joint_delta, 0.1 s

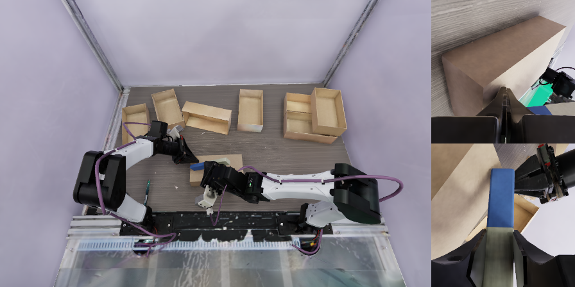R joints 72 85 45 2 14 -91, 196 61 126, 45 66 -60, 18 59 79, 31. L joints -10 91 44 -19 46 -34, 254 119 71, 15 -76 -63, 16 -61 78, 0. Camera -113 16 856, 49 2 -87, 0 -100 -3

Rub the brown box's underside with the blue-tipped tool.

R418298313466390440469 L500509500488471502500
